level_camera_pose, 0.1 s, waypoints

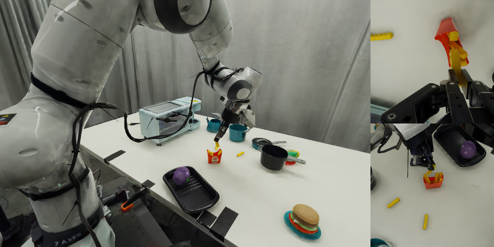R 150 373 737, -34 92 17, -33 5 -94, 12. Camera 513, 0 37 93, 100 1 0
R537593434466592517467505406012

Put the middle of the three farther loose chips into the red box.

R537593435460590519470507405000
